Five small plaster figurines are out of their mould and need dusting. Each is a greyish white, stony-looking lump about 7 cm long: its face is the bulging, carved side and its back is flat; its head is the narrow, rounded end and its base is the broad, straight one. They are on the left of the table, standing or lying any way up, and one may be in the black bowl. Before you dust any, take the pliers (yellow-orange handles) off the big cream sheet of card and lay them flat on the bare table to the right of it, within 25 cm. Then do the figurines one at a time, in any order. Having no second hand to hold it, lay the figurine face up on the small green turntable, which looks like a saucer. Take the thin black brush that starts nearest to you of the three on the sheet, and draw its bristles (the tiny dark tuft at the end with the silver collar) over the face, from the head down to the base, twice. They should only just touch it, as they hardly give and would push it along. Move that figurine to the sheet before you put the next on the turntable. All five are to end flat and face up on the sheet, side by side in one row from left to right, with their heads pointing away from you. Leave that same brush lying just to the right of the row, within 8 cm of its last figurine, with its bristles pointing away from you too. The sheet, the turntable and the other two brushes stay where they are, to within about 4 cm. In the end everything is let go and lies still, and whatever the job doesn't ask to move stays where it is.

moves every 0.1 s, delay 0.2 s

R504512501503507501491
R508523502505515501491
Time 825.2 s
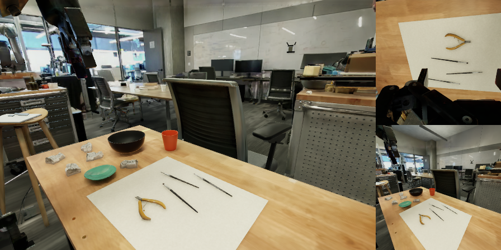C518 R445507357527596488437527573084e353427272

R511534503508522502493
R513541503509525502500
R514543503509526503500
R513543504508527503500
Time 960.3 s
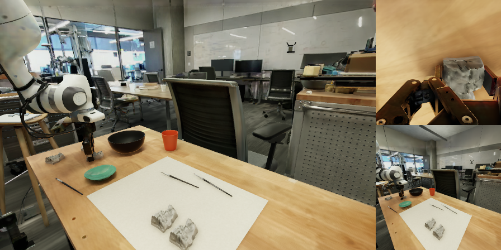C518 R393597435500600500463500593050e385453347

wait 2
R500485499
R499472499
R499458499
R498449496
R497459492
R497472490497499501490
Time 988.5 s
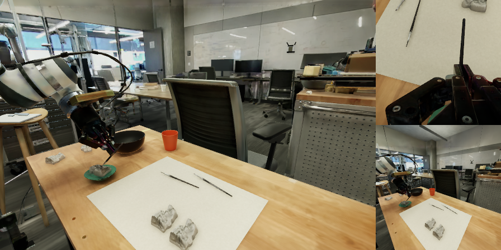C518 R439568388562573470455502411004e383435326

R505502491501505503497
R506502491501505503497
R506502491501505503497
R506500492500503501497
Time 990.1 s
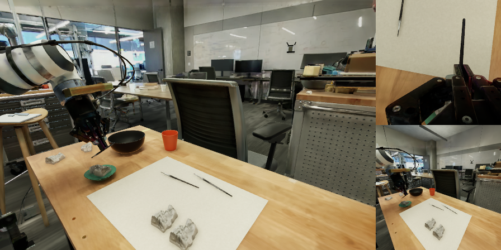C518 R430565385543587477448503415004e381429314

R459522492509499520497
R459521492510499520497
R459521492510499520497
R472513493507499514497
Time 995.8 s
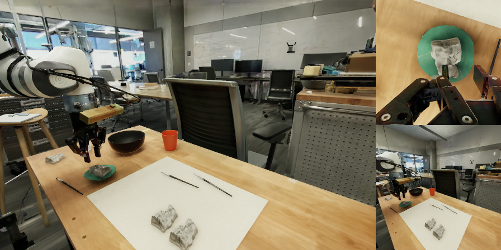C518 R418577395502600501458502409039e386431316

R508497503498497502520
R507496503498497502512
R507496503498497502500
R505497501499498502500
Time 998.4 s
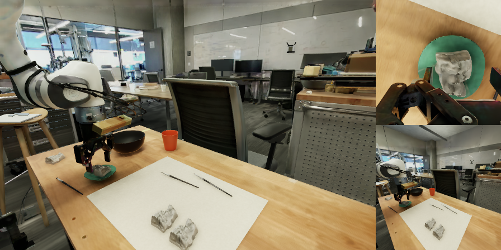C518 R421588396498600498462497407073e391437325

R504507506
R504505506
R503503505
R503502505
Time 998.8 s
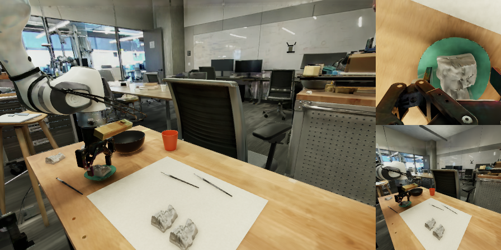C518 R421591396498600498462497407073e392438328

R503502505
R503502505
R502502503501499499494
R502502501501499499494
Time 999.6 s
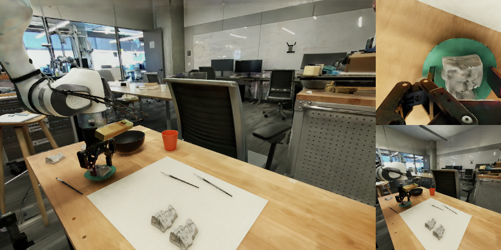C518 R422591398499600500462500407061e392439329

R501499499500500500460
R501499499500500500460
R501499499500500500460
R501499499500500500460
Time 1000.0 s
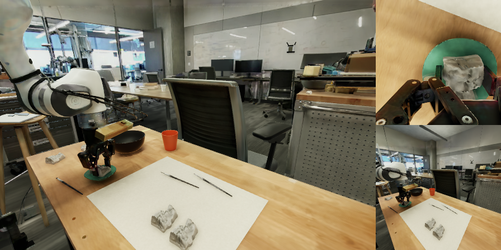C518 R422592398499600500463500407050e393439329

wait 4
R500491499
R500482499
R499474499
R498467499
R496472496
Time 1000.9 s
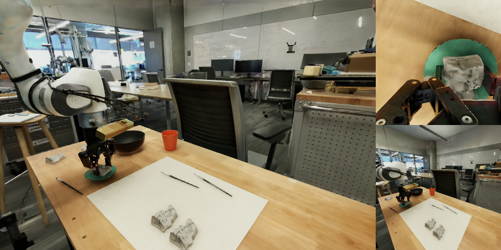C518 R423590399500600501463501407049e392438327

R495479494
R494488493
R494494492
R494496492497500501490
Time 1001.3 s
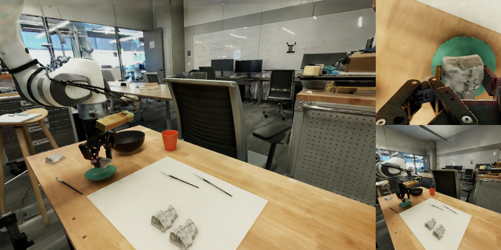C518 R423584400501600502463502407049e391436324

R494496492
R495496494
R496495497
R497496499
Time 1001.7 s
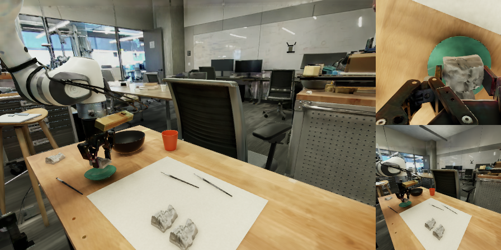C518 R423584398500600500463500407049e390435323

R497498500
R498500501
R498501501
R499502501
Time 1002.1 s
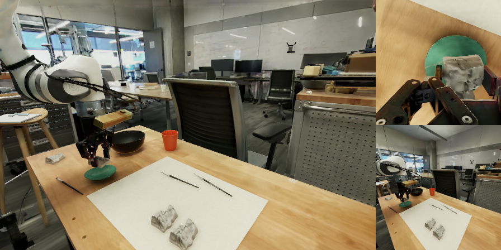C518 R422582397500600500463500407049e390435322

hold
hold
hold
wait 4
R502502500500502500490e501501501
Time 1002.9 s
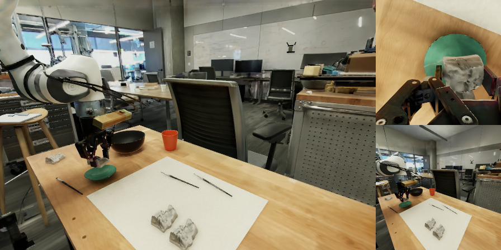C518 R422582397500600500463499407049e390434322

R508502497500508500490e502501501
R517504492500516500490e504501501
R528505486500525500490e507502500
R537507480500534501490e509502500
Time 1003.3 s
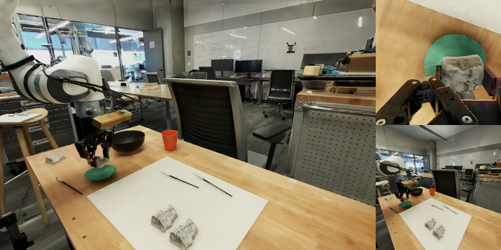C518 R423582397500600499457499410049e390435322

R544508475500543501490e511503500
R549509470501549501490e513503499
R553509466501554501490e514503499
R554509463501558500490e514503498
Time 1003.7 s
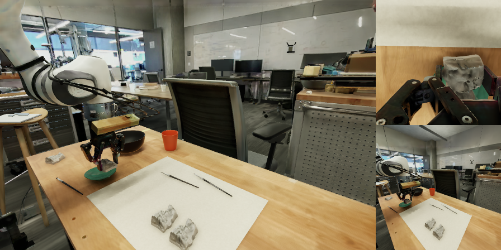C518 R434584389499600498426498433049e392435322

R555508460501560500490e514503498
R553508459502561499490e513503498
R551507458502559498490e513503498
R548507458502557498490e512503498
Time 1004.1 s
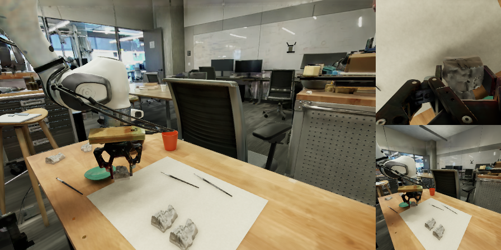C518 R450585377498600498401497487049e396435320

R543506459501553498490e511503498
R538505463501548498490e510503498
R533504468501541497490e509503499
R526504475502532497490e507502499
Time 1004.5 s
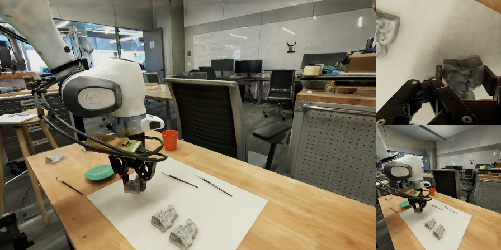C518 R461586365498600498407498536049e399436319

R518504483502522498490e505502500
R511504491502513498490e503502501
R508503496502507498490
R506503499501504498490
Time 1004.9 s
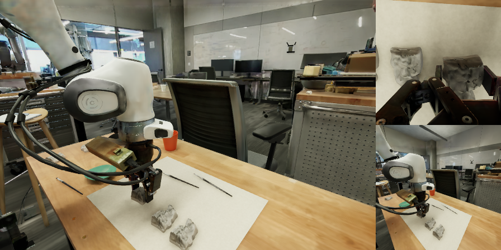C518 R468587357498600499423499564049e401436318

R506503499501502498490
R506503499
R506502499
R505502499
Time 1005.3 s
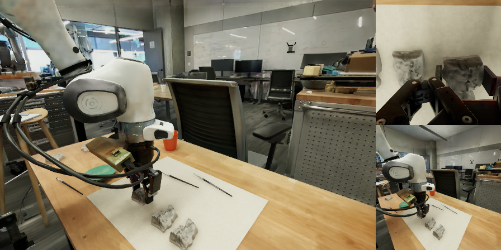C518 R468587357499600499425499566049e401436318

R503502499
hold
hold
hold
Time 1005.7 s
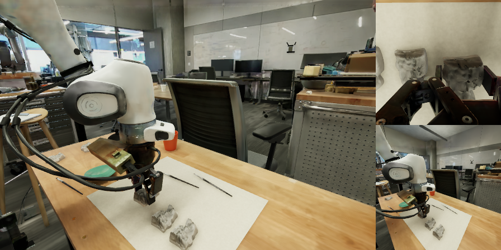C518 R469588357500600500426500567049e401436319

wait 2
R499509500
R499519500
R499523500
R500524501
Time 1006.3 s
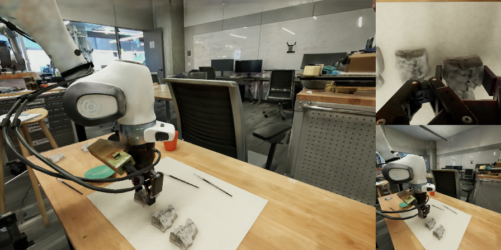C518 R469589356500600500426500567049e402437320

R501519501
R502513502
R504507504
R504504505
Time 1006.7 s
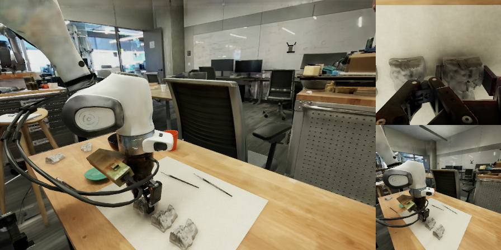C518 R468595355500600499425501567049e404440323

R504502506
R503502505
R503502505
R503502505
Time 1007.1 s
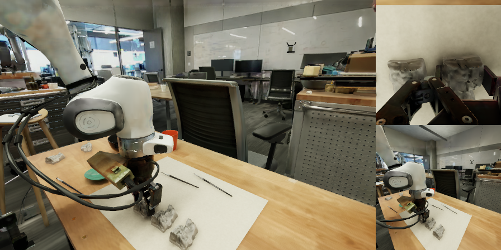C518 R468595356500600499425501567049e404440324

R503502504501500501514
R503502504501500501510
R503502503501500501510
R502501502
R501486501
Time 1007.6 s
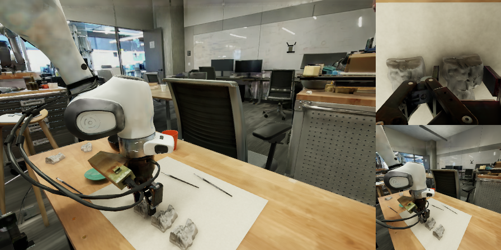C518 R469596356500600500425500567060e405441323

R499471501
R498456500
R494445498
R491454498
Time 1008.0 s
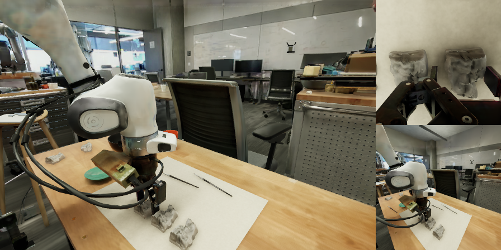C518 R471593357501600501424500566060e404439322

R488467497
R486483494499502502500
R485493492498502502500
R486497491497502502500
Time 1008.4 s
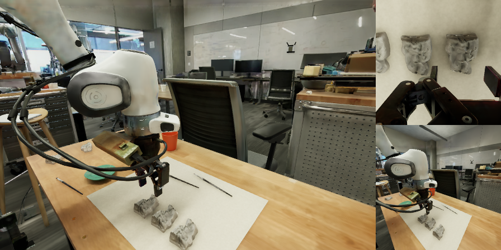C518 R473582359501600503424499565060e400435317

R487496492497502501500
R490495495
R493494498
R496495499
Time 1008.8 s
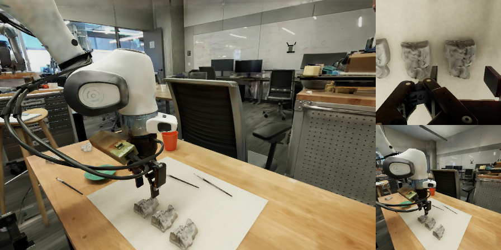C518 R470582357500600500425500566060e399434316

R499496499
hold
hold
R501502500
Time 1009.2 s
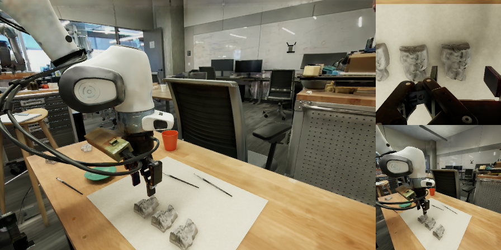C518 R469580357500600500425500567060e398433314

R501502501
R501502501
R501502501
R501502501
R501502501
R501502501
R501502501
R500502504e501502503
R495502512499499500500e500502505
R488502524499498499500e498503508
R478503540498496498500e495503512
R469503554498495497500e493505516
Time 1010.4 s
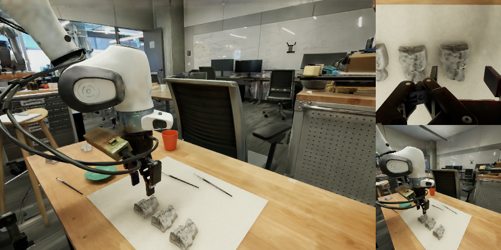C518 R467581358500600499425500566060e397433315

R458504566498494496500e491506519
R448504573499493495500e489507521
R438505578500493494500e487508523
R428505580501492494500e485508524
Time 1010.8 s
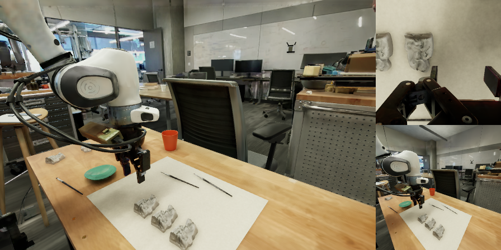C518 R454581376503600497420504560060e394434318

R418505581503492494500e483509524
R408504579504492494500e482509524
R400503574506492495500e480509523
R393502568507492496500e480509521
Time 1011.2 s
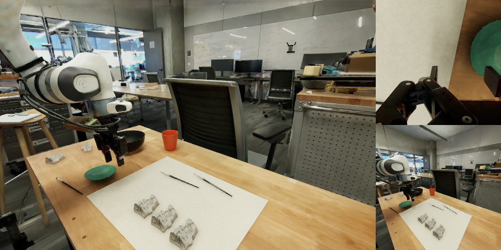C518 R429581399509600498415509552060e388435324

R390501559508492497500e479509519
R390500551509493498500e480509517
R393499542510494500500e481508516
R399499533510494501500e482508514
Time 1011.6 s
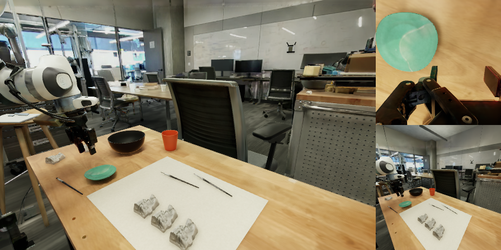C518 R394581417514599505411511544060e381437329

R410498525509495502500e484507512
R423498519507496503500e487506510
R440499514506497503500e491506509
R461500511504498503500e495505507
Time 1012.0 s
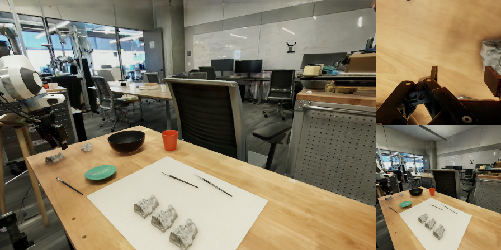C518 R364579425514598514408507539060e376438331

R480501509503499502500e499504506
R492502508
R497502508
R497503507
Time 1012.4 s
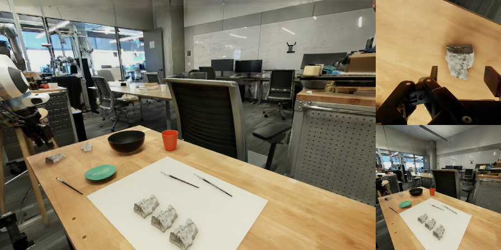C518 R354578426513598517407506537060e374438332

R497502506
R497502505
R499502503
R499501502
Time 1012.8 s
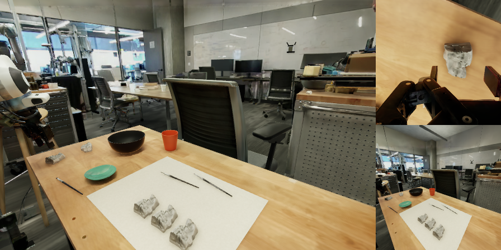C518 R354579427512598517407505537060e374439333

hold
hold
hold
hold
